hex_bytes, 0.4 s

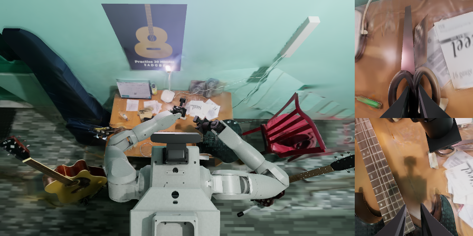R 165 1284 432, -51 82 27, 47 0 88, 21. L 55 1396 608, 18 85 49, 94 -1 -33, 14. Camera 1445, 2 93 36, 100 -2 0

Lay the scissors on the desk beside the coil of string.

800800800800800800C0E7E87D96DD7A18008A3FFF
